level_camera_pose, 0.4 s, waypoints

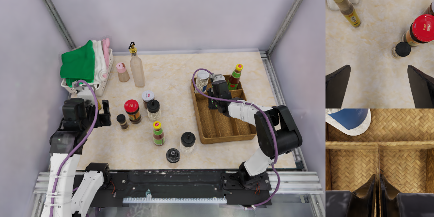R 216 910 553, -5 72 70, 100 1 7, 5. L -290 722 394, 0 58 82, 100 1 0, 88. Camera 952, -3 87 50, 100 4 0
R554728388495572570600501507005 L428681348500558582600501500088

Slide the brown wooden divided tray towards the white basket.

R551728394494573568600500509001
